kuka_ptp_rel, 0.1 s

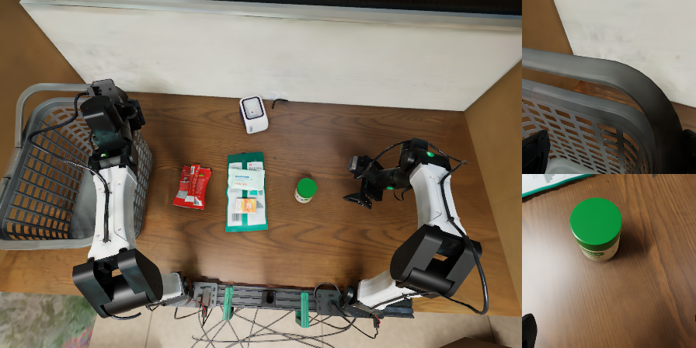R joints -16 102 81 -71 -41 -92, 335 -235 165, 16 62 -76, 97 -24 0, 97. L joints 20 88 77 -9 -8 4, 450 441 330, 82 46 -35, 44 -89 -14, 80. Camera 26 36 908, 40 0 -92, 6 -100 2

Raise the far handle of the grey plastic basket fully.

R: GRIP(96.6)
L: PTP_REL {A1 -0.98, A2 1.82, A3 3.33, A4 -3.18, A5 -4.59, A6 -0.89}
L: GRIP(80.3)
